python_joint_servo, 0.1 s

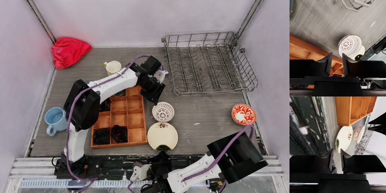R joints 111 98 44 -41 51 20, 41 -72 47, 74 24 -63, 66 -6 75, 23. L joints -44 121 98 -46 16 -4, 299 -43 88, 6 -43 -90, -68 -68 28, 33. Camera -114 -8 855, 50 1 -87, -1 -100 -2
right.servo_j([1.931, 1.703, 0.771, -0.714, 0.889, 0.353])
right.gripper.move(0.023)
left.servo_j([-0.762, 2.109, 1.709, -0.808, 0.288, -0.062])
left.gripper.move(0.033)

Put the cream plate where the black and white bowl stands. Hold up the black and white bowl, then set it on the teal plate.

right.servo_j([1.898, 1.710, 0.721, -0.593, 0.895, 0.309])
right.gripper.move(0.022)
left.servo_j([-0.774, 2.120, 1.665, -0.736, 0.279, -0.093])
left.gripper.move(0.032)
